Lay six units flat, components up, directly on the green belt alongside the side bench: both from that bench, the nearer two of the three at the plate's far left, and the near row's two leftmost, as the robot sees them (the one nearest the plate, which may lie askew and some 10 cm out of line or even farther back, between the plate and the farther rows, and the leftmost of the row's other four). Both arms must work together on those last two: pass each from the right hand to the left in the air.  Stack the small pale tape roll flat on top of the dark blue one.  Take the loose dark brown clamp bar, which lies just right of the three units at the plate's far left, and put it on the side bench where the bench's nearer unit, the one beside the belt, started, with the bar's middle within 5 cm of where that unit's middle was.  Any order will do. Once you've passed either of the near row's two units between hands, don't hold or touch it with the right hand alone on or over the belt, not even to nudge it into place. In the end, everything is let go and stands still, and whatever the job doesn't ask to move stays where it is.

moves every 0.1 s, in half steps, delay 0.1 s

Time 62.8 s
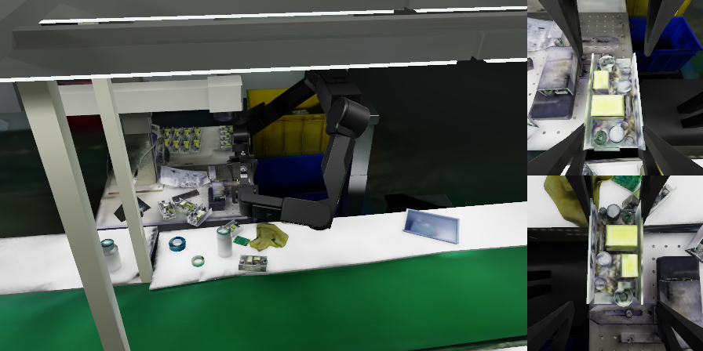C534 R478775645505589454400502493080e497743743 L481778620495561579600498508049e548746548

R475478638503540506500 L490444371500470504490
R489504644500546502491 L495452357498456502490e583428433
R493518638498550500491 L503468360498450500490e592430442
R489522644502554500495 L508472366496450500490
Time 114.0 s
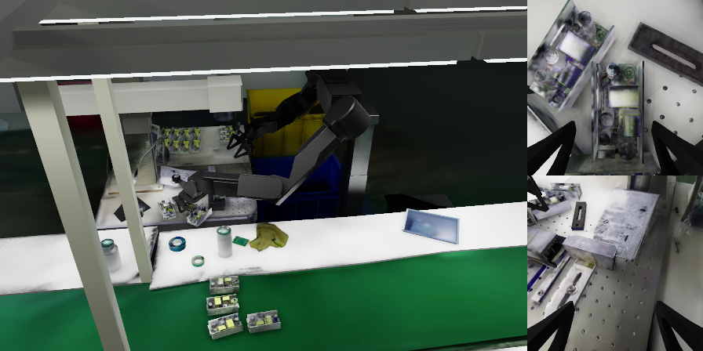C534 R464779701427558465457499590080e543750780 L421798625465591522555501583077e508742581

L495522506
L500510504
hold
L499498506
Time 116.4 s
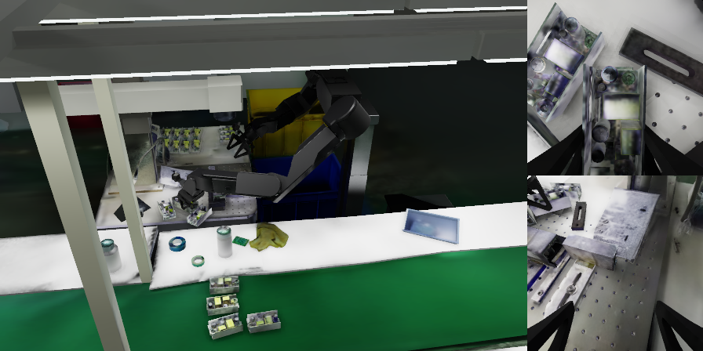C534 R464779701427558465457499590080e543750780 L421797628468592521556500583049e507742583

L508424479502496504490
L517404469504494504490
L538400439503490508490
L558416415501486506490
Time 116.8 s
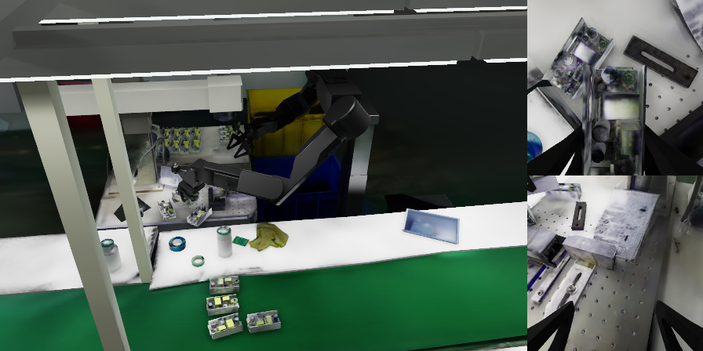C534 R464779701427558465457499590080e543750780 L423783624467592520552500585049e510741577

L580442397502484504490
L582452391502484504490
L584452393502484504490e590482400
L582452391500482504490e590466400
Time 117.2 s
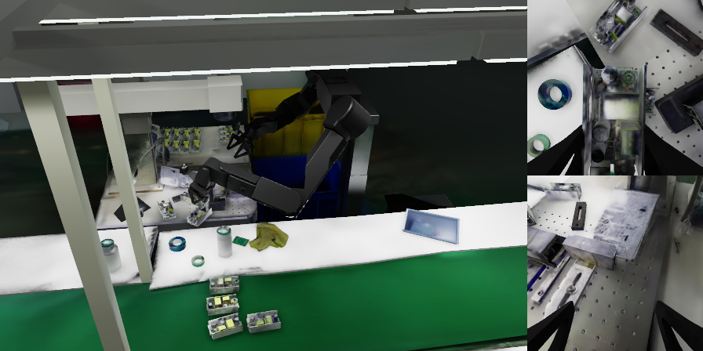C534 R464779701427558465457499590080e543750780 L437773604464592517540499591049e524743561

L583462381494484503490
L587474388498484502490
L587490386500482502490
L585492381498482502490e610436422
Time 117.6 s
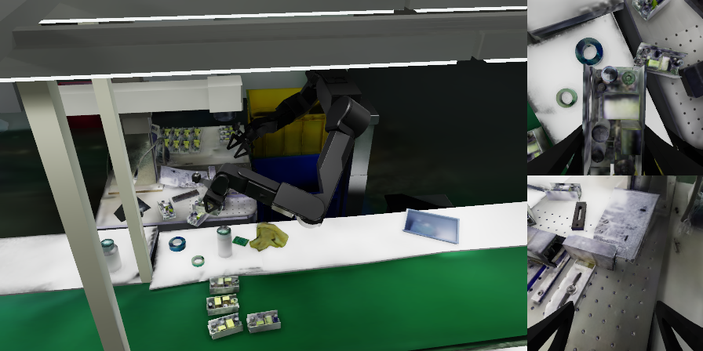C534 R464779701427558465457499590080e543750780 L452767581461591512528499596049e542736544

L584500377498480500490e607422426
L586508371492482499490
L586524379498482498490
L585530383498482496490
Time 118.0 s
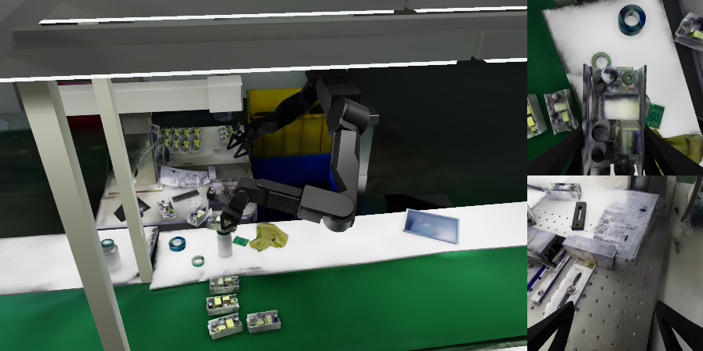C534 R464779701427558465457499590080e543750780 L467768558459591507515499599049e562725532

L580532375496480498490
L578538369496478498490
L583546363497476494490
L581546363497478494490
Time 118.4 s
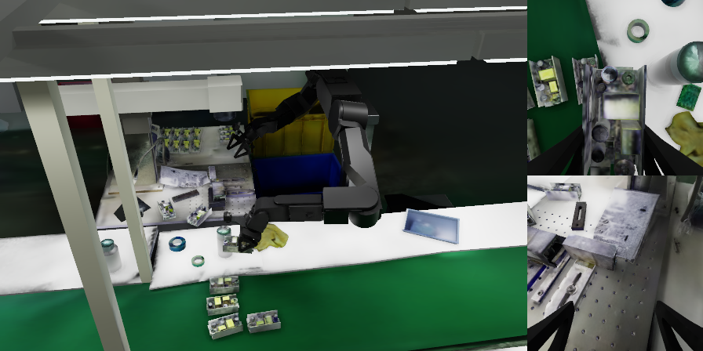C534 R464779701427558465457499590080e543750780 L482775538458591504504498600049e577713527

L577554367494478495490
L574564368494478495490
L559582401499482494490e516528505
L543590424496486496490e507556513
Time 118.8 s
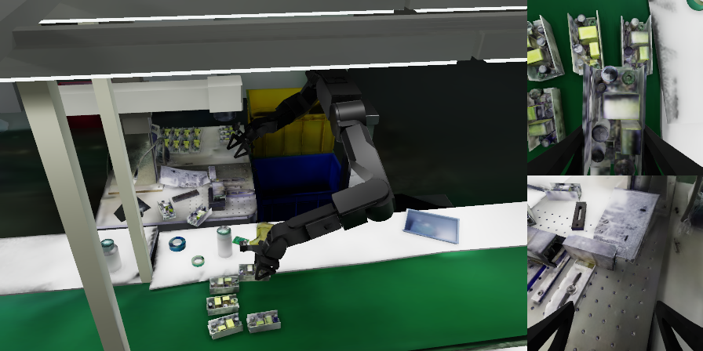C534 R464779701427558465457499590080e543750780 L495786517459591498494499600049e583708526

L518590461502490500490
L509582485502494498490
L499552486
L499532486
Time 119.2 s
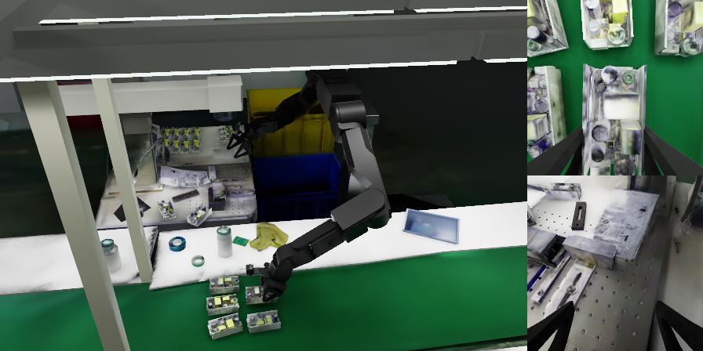C534 R464779701427558465457499590080e543750780 L499804512461592497489499599049e582718528

L499522488
L497518486
L497510488
L501504492
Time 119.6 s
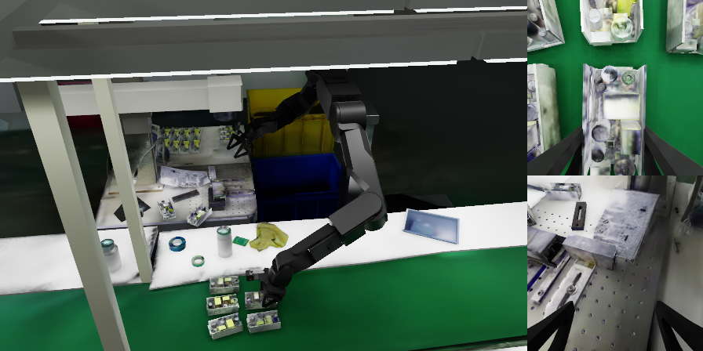C534 R464779701427558465457499590080e543750780 L499808510460592496489499599049e581722530

L501498492
L501498492
L501498492
L501498492
L501498492
L501498494
L500500496
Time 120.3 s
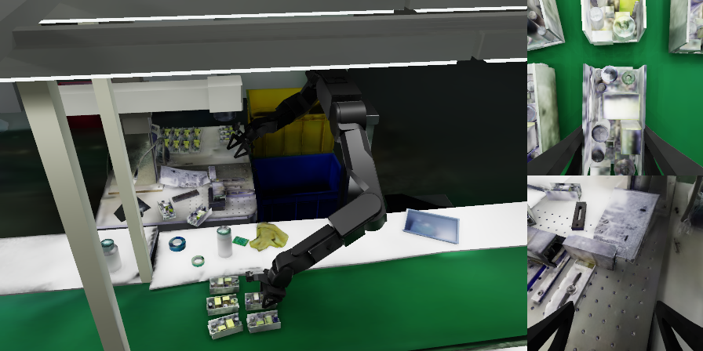C534 R464779701427558465457499590080e543750780 L498808510460592496488499599049e581723530

hold
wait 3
L500500500500500500526
L500500500500500500526
L500500500500500500524
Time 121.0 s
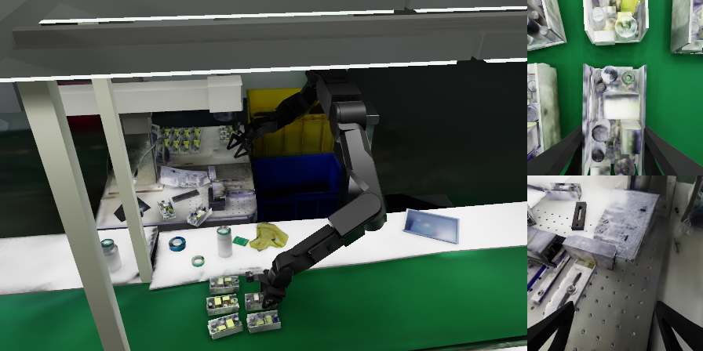C534 R464779701427558465457499590080e543750780 L498808510460592496488499599059e581723530

L502500500500500500506
hold
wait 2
L502488502
L502476500
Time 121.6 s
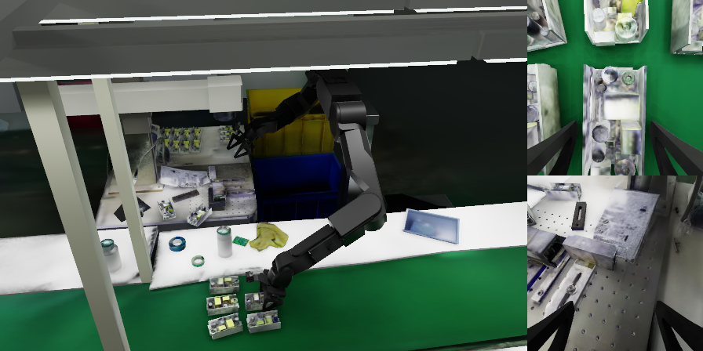C534 R464779701427558465457499590080e543750780 L498808510460592496488499599073e581723530

L497448508500504500500
L495424512498508500500
L474406544498528500500
L455402572500544498500
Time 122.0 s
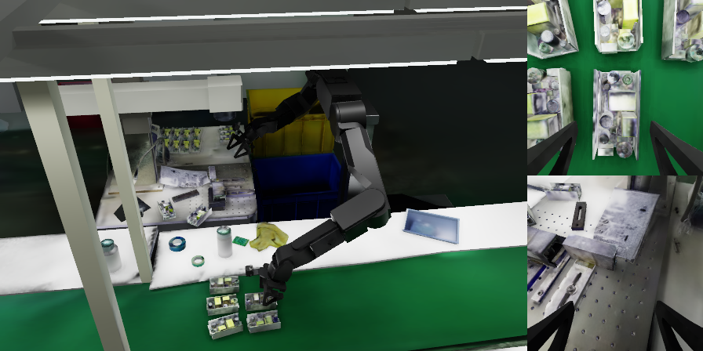C534 R464779701427558465457499590080e543750780 L498799510461592496490500600073e582716528

L437418597502554498511
L424426603500558500511
L428442606498560500507
L427452612502560500500
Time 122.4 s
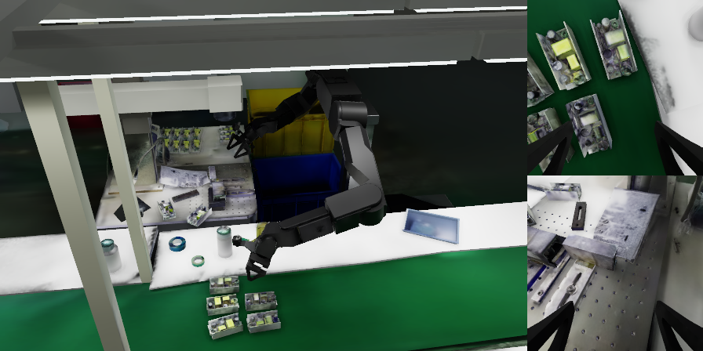C534 R464779701427558465457499590080e543750780 L488783525466594508526501597083e577712527

L429456614502560498500
L426454604500558500500
L427456594498556500500
L429462592498554498500
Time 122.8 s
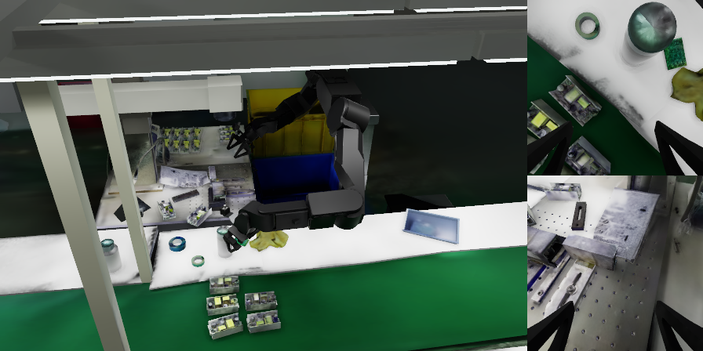C534 R464779701427558465457499590080e543750780 L476774546475595521565500576083e562719530

L429468596498554498500
L429474596498554498500
L433484596498554498500e380474541
L431490592496554498500e377460549
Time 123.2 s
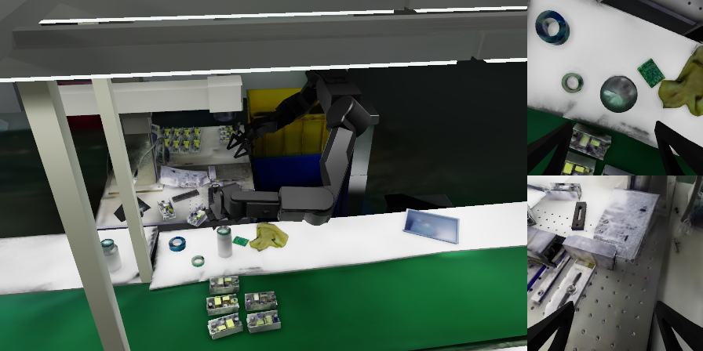C534 R464779701427558465457499590080e543750780 L465768562485596526588501548083e544721535

L436500586490556497500
L431510590494554497500
L433530596496554498500
L431542594496550498500e378420599
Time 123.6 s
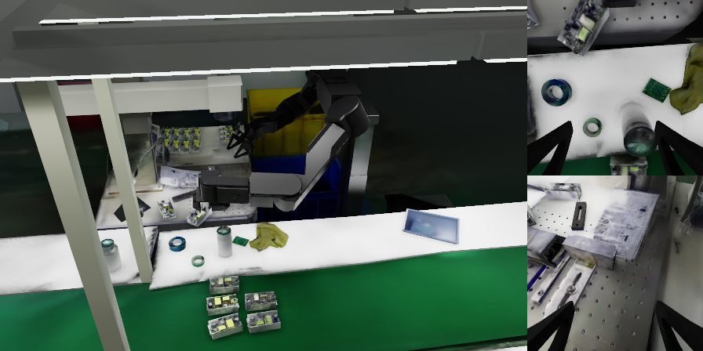C534 R464779701427558465457499590080e543750780 L453767581497597526600502507083e520716547

L437538593496554498500
L431548594490564501500e379402652
L440560607494566497500e387424674
L445564599484570501500e402456692
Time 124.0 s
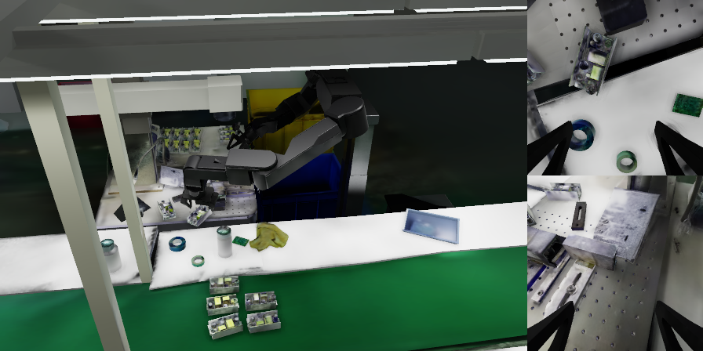C534 R464779701427558465457499590080e543750780 L440779599505596526596502473083e500704568

L466550561486544499500
L487542513486514499500
L495522486
L502516478
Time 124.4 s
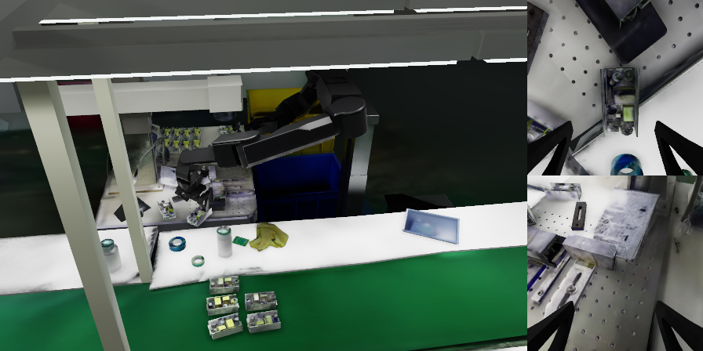C534 R464779701427558465457499590080e543750780 L433786615510598519585502447083e488699592

L508514497
L508514499
L508512501
L508512499
L506510497
